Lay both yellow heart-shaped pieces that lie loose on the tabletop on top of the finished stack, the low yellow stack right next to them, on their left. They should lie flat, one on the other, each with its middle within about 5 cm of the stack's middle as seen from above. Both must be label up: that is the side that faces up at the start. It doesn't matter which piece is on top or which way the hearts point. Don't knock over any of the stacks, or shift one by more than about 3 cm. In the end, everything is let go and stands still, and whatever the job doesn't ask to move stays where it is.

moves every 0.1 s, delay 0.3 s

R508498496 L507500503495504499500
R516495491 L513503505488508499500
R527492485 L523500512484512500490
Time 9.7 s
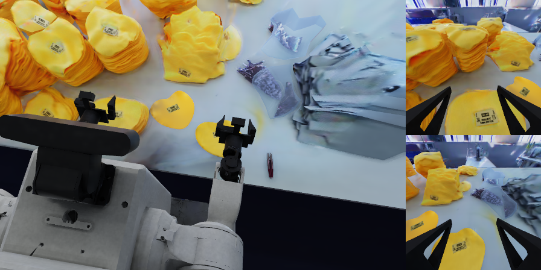C573 R530757342517536592598499482089e497745186 L407755363516536592598501482089e385746207

R532491481 L528495517483514502490
R534491479 L536496521483518503486
R533492480 L536499521482520505493
R519495487 L522500516489514504500e383477588
R519495487 L526507515486520508492e362456615
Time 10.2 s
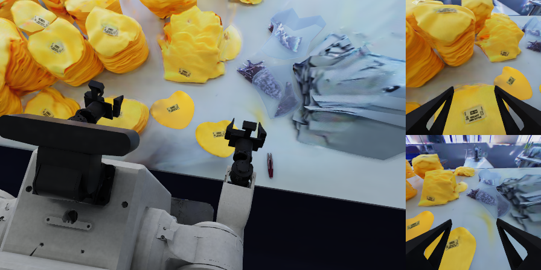C573 R540754337517536592598500482089e500744183 L418757366531556577594495465077e379750220

R523492485 L537513517481528512492e356433651
R528492484 L547516524480538516487e363415681
R522495487 L551519529479545520493e377396705
R507498494 L550527533480553525488e395382716
R503499496 L548536537481559529492e416369724
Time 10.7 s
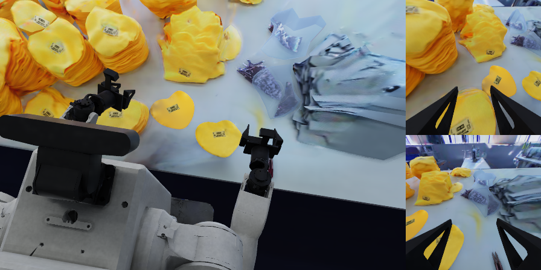C573 R553751330517536592598500482089e505741179 L431755370545561565586490450061e360749241

R501499498 L548545540483568532489e436357731
R501499498 L547554544486577535494e457348736
R501499498 L543563550490586537500e478342738
R501499498 L539572555494595540500e501339738
L533582559499603541500e522341732
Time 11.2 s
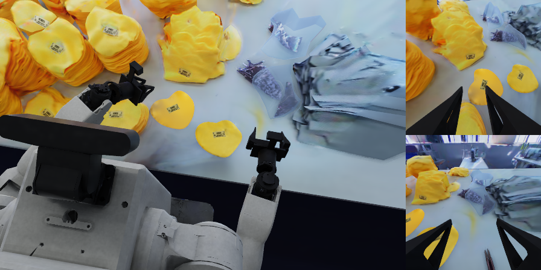C573 R556750328517536592598500482089e507740177 L452754373559564549569491429042e349743267

L526593564503611542500e544346725
L516599566506614542500e558352714
L506605569509617542500e572359702
L493605572510613542500e575366688
L482605573511609542500e577373674
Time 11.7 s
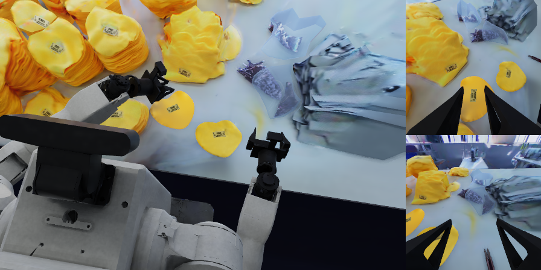C573 R556750327517536592598500482089e507740177 L471755371570564532548492412040e348736288

L470601575512602541500e576380659
L460597575512596541500e573388644
L451591576512589540500e571396630
L445583575512582539500e568405616
L440575572512575538500e564413603
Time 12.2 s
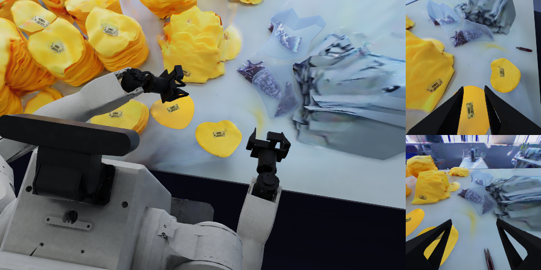C573 R556750327517536592598500482089e507740177 L484760370576564513522495403040e351727306

L437565569511567536500e558422589
L434554566510558534500e551431576
L435542561509548531500e543440562
L440529554508537526500e534450549
L450516546506527521500e525461536
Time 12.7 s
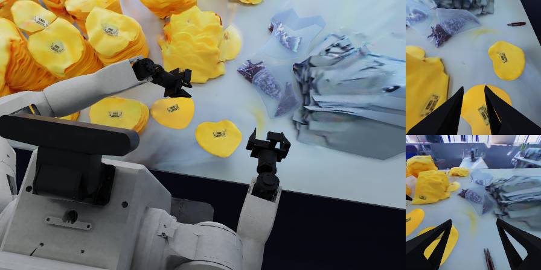C573 R556750327517536592598500482089e507740177 L487773375570571490485501401040e358716323

L465505536505516514500e517472524
L485496524503505506500e508485512
L501493508
L501500498
L500503497
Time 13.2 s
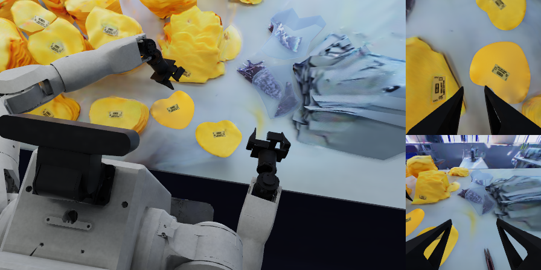C573 R556750327517536592598500482089e507740177 L470782391544587476450501413040e367703337

L499502498
hold
hold
hold
hold
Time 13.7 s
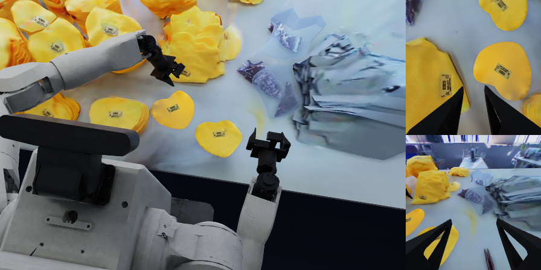C573 R556750327517536592598500482089e507740177 L471782390544587475450501413040e368702337

hold
L507508496
L514515492
L520524487
L521530486
L513526491
L507520496
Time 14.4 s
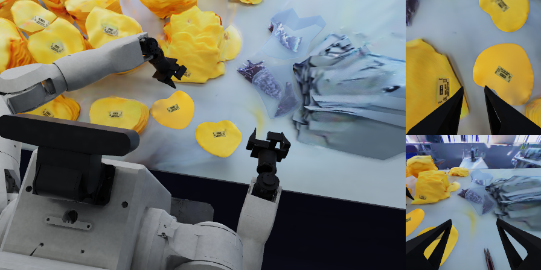C573 R556750327517536592598500482089e507740177 L475786387544586475450500413040e370704337

L504512500
L501509504
L501504503
L501502502
L502500501
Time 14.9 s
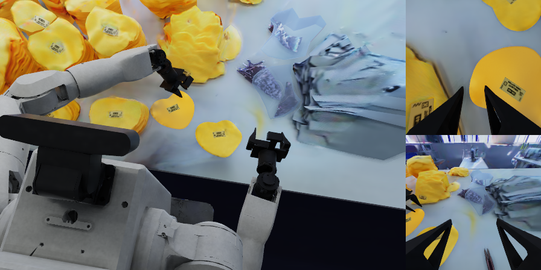C573 R556750327517536592598500482089e507740177 L478795384543586474450499414040e376708335

L502500501
hold
hold
hold
L500500500501501500460
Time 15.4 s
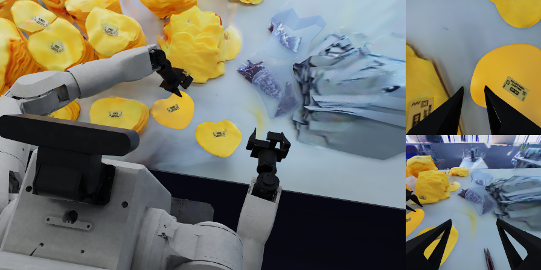C573 R556750327517536592598500482089e507740177 L478796385544586475450500413040e376709335

L500500500500501500460
L500500501500500500475
L500500500500500500493
L499500500500500501493
L499499500500500501493
L499488500
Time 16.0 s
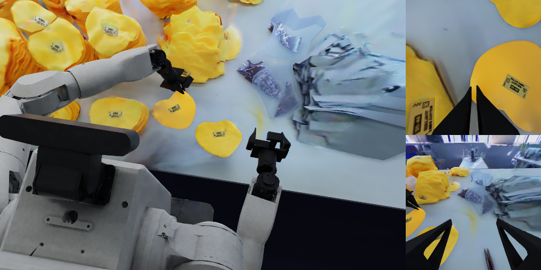C573 R556750327517536592598500482089e507740177 L479796385544586475449500414009e376708335

L498478499
L493461498
L487449502
L481444502
L479446499
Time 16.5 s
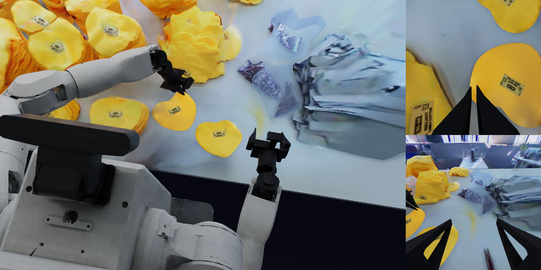C573 R556750327517536592598500482089e507740177 L479792382543587474448500414009e373707336

L485468498e477491497
L492488501e490500497
L498502501
L499507495
L500503497
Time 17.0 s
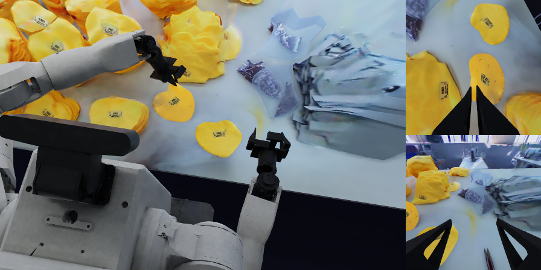C573 R556750327517536592598500482089e507740177 L473770382544586475449501414009e361699337

hold
hold
hold
L495482494500491499493
L490466489500482500493
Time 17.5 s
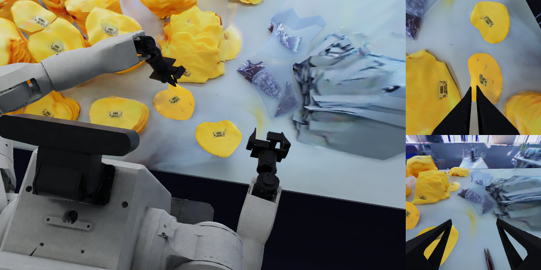C573 R556750327517536592598500482089e507740177 L472771381543587475449500414009e360699336

L479450478499475499493
L470448477500470500493
L462452466499467501493
L459458455499468501493
L456470447498469501493
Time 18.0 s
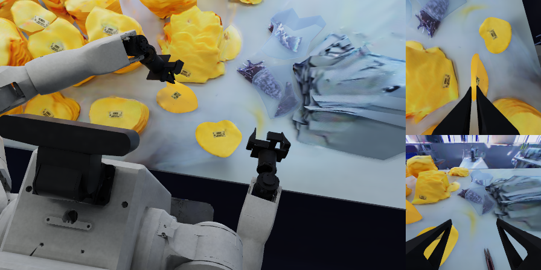C573 R556750327517536592598500482089e507740177 L469753377550586491479502402009e347697331

L452472444498467501493e437439477
L441469445500461502493e435443467
L432462440502454502493e432451453
L419473424499449504493e429458438
L407485410496443505493e428462426
